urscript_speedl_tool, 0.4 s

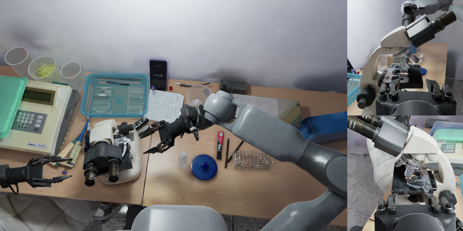R -96 836 305, -79 58 -19, -23 0 97, 58. L -348 840 224, 94 25 23, 23 0 -97, 59. Camera 1069, 1 89 45, 100 -1 0

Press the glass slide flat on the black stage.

halt
